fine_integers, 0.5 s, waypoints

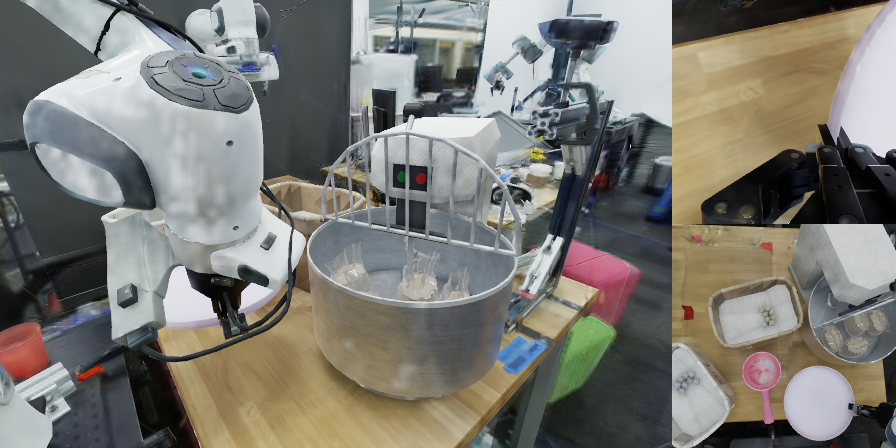R 310 -107 204, 5 43 -90, 17 89 43, 6. Camera 218 -506 508, 54 74 -40, 80 -60 -4
30988,-10745,20434,2702,30397,6920,573

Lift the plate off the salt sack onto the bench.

31659,-11512,6991,2667,29983,7206,0
